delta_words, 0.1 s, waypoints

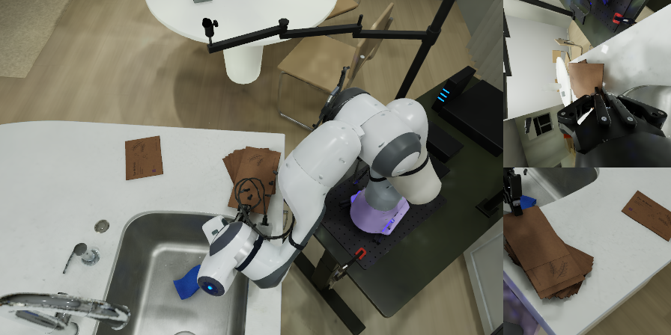R -9 1002 495, 24 51 83, -12 86 -49, 9. Camera 1039, 0 84 55, 100 -1 0

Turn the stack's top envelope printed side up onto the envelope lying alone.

R right 5 up 74 away 15 tipaway 1 ccw 2 tipleft 1 close 9
